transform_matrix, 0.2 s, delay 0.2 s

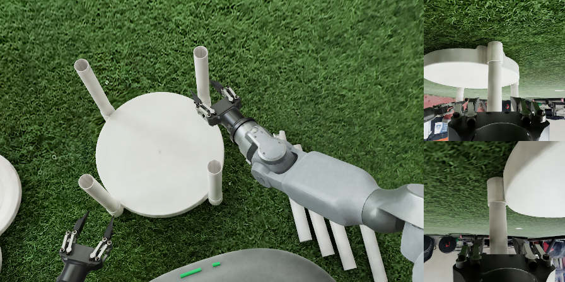R 619 -102 110, 87 32 -37, -34 94 0, 50. L 367 196 128, 80 -46 -38, 48 88 -5, 55. Camera 119 8 1248, 30 -8 -95, -26 -96 0
right matrix: -0.348 -0.342 0.873 0.619 -0.131 0.940 0.316 -0.102 -0.928 -0.005 -0.372 0.110; gripper: 0.050
left matrix: -0.357 0.476 0.804 0.367 0.138 0.878 -0.459 0.196 -0.924 -0.053 -0.379 0.128; gripper: 0.055

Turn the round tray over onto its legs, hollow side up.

left matrix: -0.323 0.484 0.813 0.368 0.181 0.875 -0.449 0.198 -0.929 0.002 -0.371 0.130; gripper: 0.056
